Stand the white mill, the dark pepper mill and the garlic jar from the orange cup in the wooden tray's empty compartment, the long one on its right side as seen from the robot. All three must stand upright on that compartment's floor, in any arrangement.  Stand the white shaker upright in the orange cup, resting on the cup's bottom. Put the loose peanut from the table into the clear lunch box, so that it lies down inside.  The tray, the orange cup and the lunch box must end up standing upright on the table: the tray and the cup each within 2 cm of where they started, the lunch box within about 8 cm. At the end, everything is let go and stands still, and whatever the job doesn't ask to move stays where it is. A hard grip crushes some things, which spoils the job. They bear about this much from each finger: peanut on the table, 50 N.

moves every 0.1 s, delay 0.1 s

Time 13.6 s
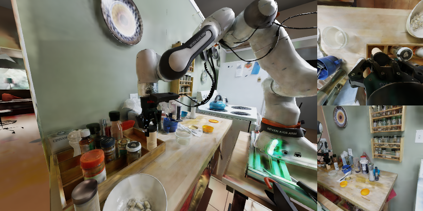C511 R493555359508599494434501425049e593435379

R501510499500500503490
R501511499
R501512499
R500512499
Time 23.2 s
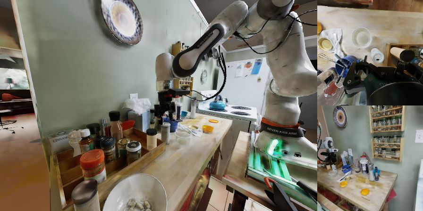C511 R512552380507599491433498425088e609424381

R494523504
R495514505502499498500
R495508505503499499460
R494504505503499499460
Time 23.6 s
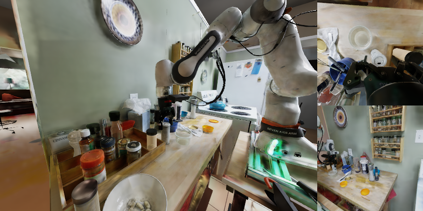C511 R512558380508599489433497425086e606427383

R494503505503499499460
R494503505503499499460
R494504503502500499460
R495504502502501499460
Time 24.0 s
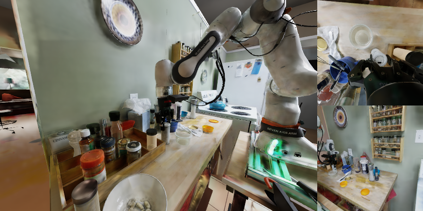C511 R511558381508599491435498424050e606427383

R498504500501501499460
R500504500500501498460
R501504499500501498460
R501504499
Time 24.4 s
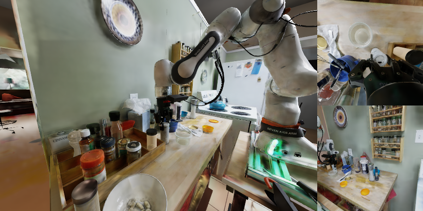C511 R510558381508599492434499425050e605427383

R501504499
R501504500
R501504500
R501495500
R502487501
R504472508
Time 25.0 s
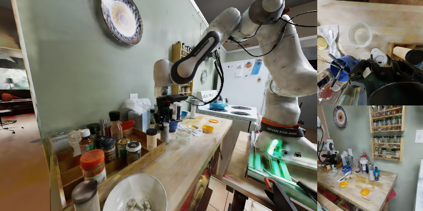C511 R510558381508599493434500425050e605427383

R506458515
R514446525
R521439532
R533445530
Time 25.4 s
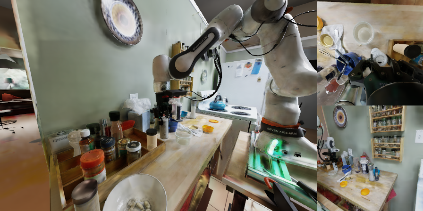C511 R509550387509599494433502425050e608426382

R542454526
R547464519497498500490
R554477513497498500490
R559485510
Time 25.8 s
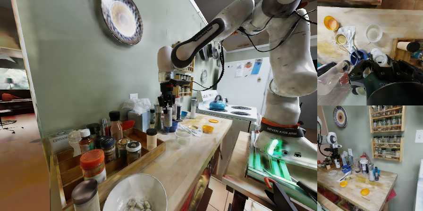C511 R518538397509599494433501425050e618420378

R562490508
R550492504
R549494504
R550496505
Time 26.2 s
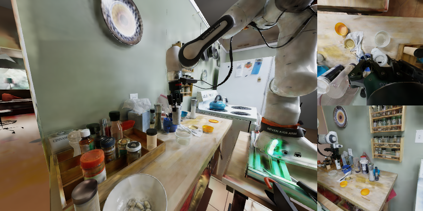C511 R530537400511599493434502425050e626417374

R554498508499499503490
R544498507499499503490
R544499508500499504490
R545500508500499504490
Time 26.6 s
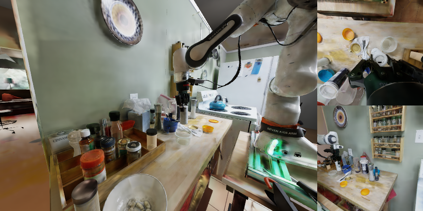C511 R542538403512599493434503425050e633415370

R550502510499499504490
R541501508499499504490
R542501509499499505490
R543502509500499505490
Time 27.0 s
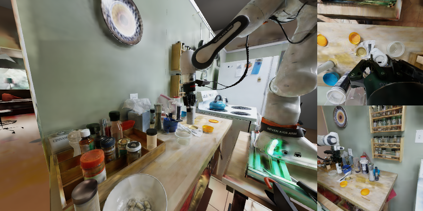C511 R554539407513599492435503424050e640415366

R547504511500499505490
R538502508500499504490
R540503509500499504490
R541504510500499504490
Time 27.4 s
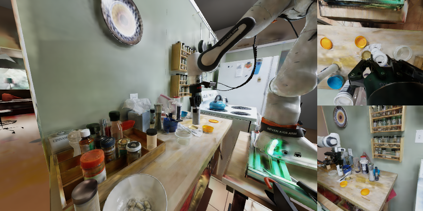C511 R565541411513599492435502424050e645414363

R546506512500499505490
R538504510500499504490
R536504509501499504490
R532504508502499504490
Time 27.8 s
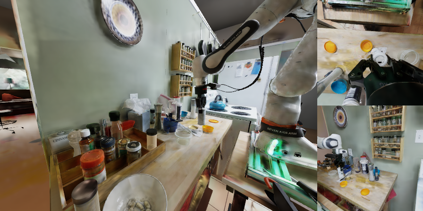C511 R576544415512599491435501424050e649415360

R531505509502499504490
R529505509502499503490
R525503508502499503490
R521503507502498503490
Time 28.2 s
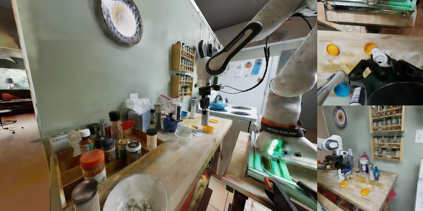C511 R582546417511599490434500425050e652415358

R518503506503498503490
R516504505503498502490
R516504505503498502490
R515504505502498502490
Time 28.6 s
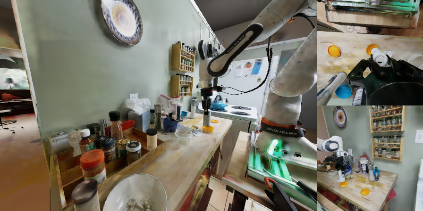C511 R585547418511599490435500424050e653415358

R515503506502499502490
R514502505502499502490
R511501504502499502490
R509500503502498502490
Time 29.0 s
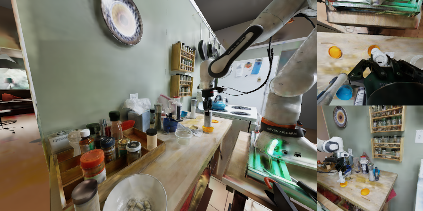C511 R587548418511599490434500425050e653415358

R508499503503498502490
R507499503503498502490
R507499503502498502490
R507498502502499502490
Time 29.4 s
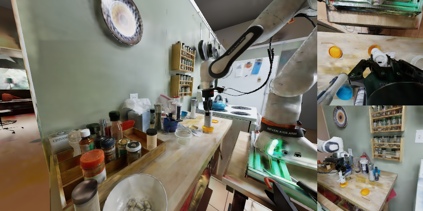C511 R588549419510599491435500424050e653415357

R505498501
R502498500
hold
hold
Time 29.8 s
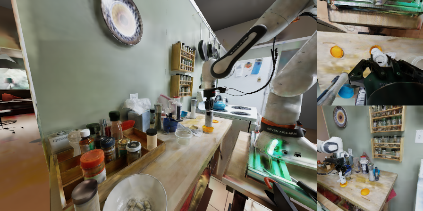C511 R590548419509599493436500424050e655416355

R498501499
R498501499
R498501500
R499501500
R498501500
R498501499
R498501499
R498501499
R498501499
R498501499
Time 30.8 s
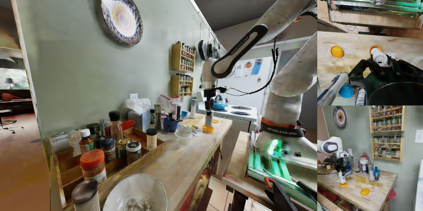C511 R590548419509599493436500423050e655416354

R498500500
R498499500
R498499500
R498499500
hold
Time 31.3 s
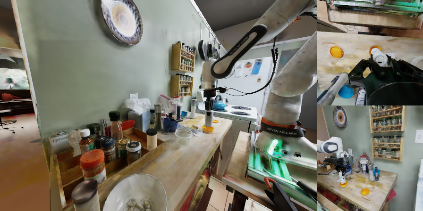C511 R589548419509599492435500424050e655416355

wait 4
R500503499
R500506498
R499508498
R499510498
R499509498
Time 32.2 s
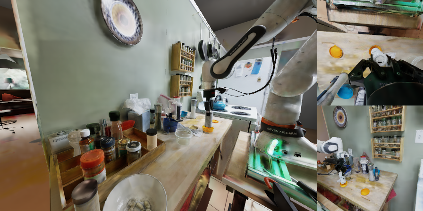C511 R589549419509599492436500424050e654415356

R500510498
R500510498
R501510498
R501511498
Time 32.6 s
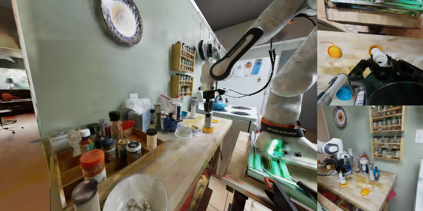C511 R588551419509599492436500423050e652415358

R502512498
R502513497
R503511497
R503510497
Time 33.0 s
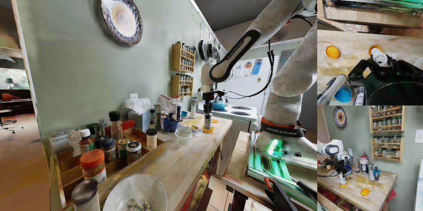C511 R588554419509599492436500423050e650415360

R503510498
R503510498
R503511498
R503512498
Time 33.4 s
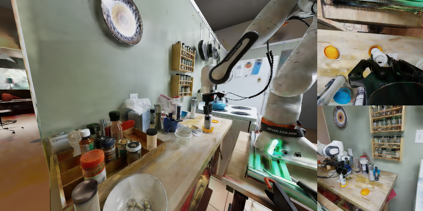C511 R588556419509599492436499423050e648414362

R503512498
R503512498
R500500500500500500490
hold
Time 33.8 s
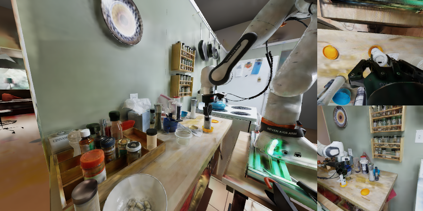C511 R588558419509599492436499423050e647414363

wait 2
R500500500500500500538
R500500500500500500538
R500500500500500500538
R501500499500500500529
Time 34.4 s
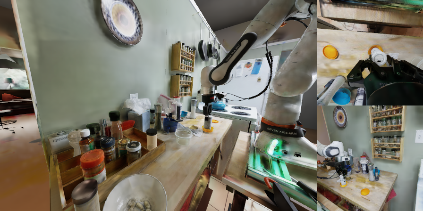C511 R588557419509599492436499423068e647414363

R501501499500500500520
R501501499500500500510
hold
hold
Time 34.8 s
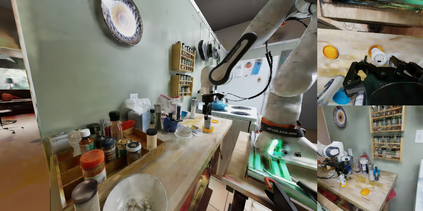C511 R588558419509599492436499423088e648414362

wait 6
R500491501
R499483503
R497469512
R496457521
R497450537500502500500
R500448550501503499500
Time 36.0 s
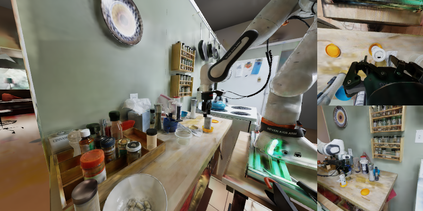C511 R586552422507599492435499424088e649414361

R504457556501506499500
R507467556502508498500
R508475554502509498500
R507486539501506497500
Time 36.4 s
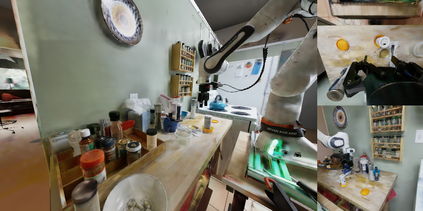C511 R585539436503600494429498430088e650415361

R506489539500507497500
R506489542501510497500
R506487549501512497500
R506489540501510497500
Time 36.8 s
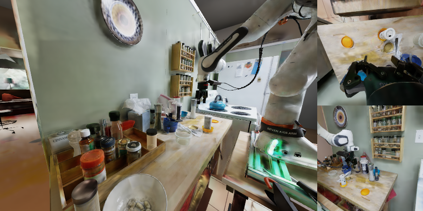C511 R585536447501600495423497436088e648414365

R506490542501510497500
R506490544501511497500
R506488550502513497500
R506491541501510497500
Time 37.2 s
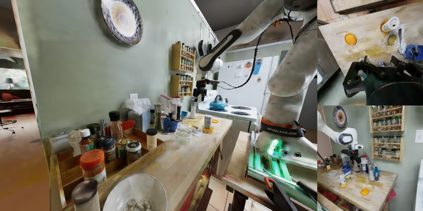C511 R585533460498600497415497447088e644414370

R506491543501509497500
R506492545500509496500
R505490551501510497500
R506492542500508496500
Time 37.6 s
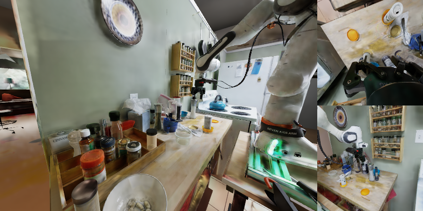C511 R585530471497600499411497455088e641415376

R506494540499505496500
R506495536499503496500
R506495535499502496500
R506495532499501496500
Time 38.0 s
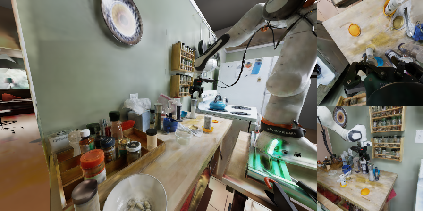C511 R585529481496600500409497460088e638416382

R507496526499500496500
R507497522499500496500
R507498519499499496500
R508498517498499496500
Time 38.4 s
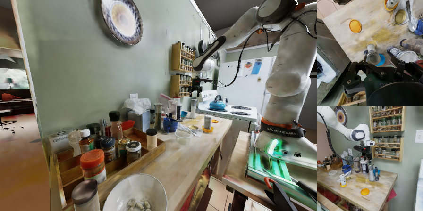C511 R585528486497600500408497461088e637417386

R508498516498498496500
R509498516499498496500
R508499516499498496500
R509499514499498496500
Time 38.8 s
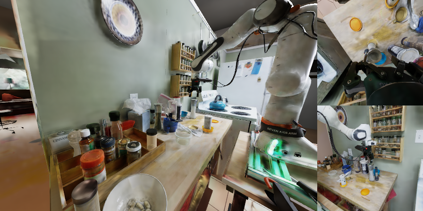C511 R584528489497600500408497462088e635418389

R509499511499498496500
R509498509499497496500
R509498507499497496500
R509498506498497496500
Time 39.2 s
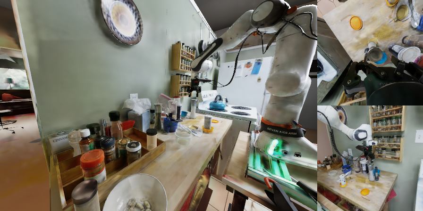C511 R584528491497600500408497462088e635418390

R510498505498498496500
R510498505499498497500
R508498505499498497500
R505499503
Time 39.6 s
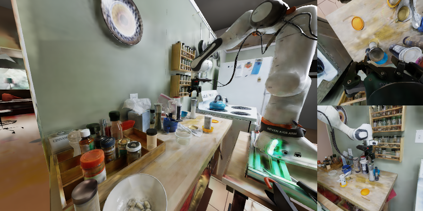C511 R586528492499600499408499461088e635418391

hold
hold
R498500499
hold
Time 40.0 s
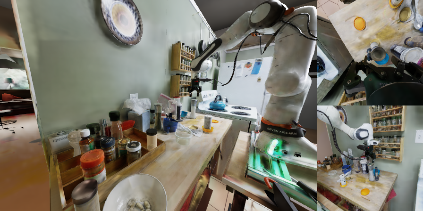C511 R587528493501600499408500460088e634419392

hold
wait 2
R500507500
R500515500
R499525500
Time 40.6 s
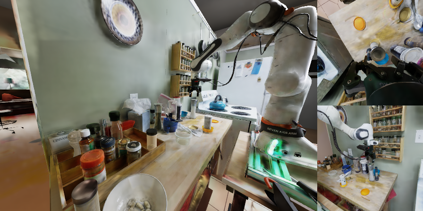C511 R587528493501600498409500460088e634419392

R498534500
R498534501
R498531501
R498520501503501502500
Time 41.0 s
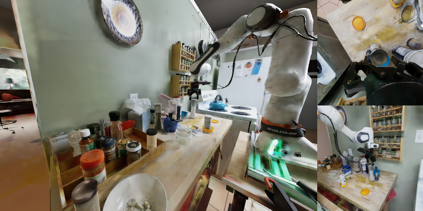C511 R587537492502600497409500459088e632420395

R498511501503501502500
R499504501503501502460
R499502500503501502460
R499501500503501502460
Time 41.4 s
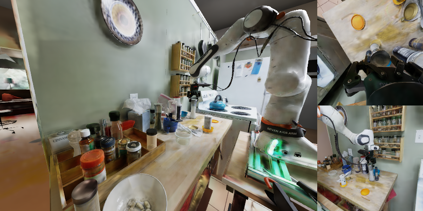C511 R587539493502600497409501459080e631421397

R499502500502501502460
R499501498502501502460
R499501498502501502460
R499501498501501502460
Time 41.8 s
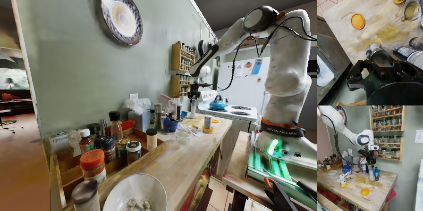C511 R586539493501600498409500459064e632421396

R499501498
R499501498
R499501498
R499501498
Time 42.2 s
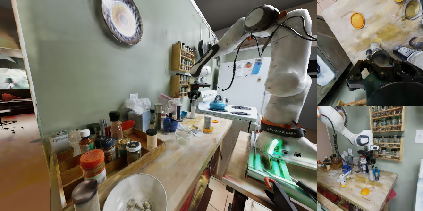C511 R587539493500600500408500460064e632420396

R497493496
R496485495
R487475484
R478466473
R473461464
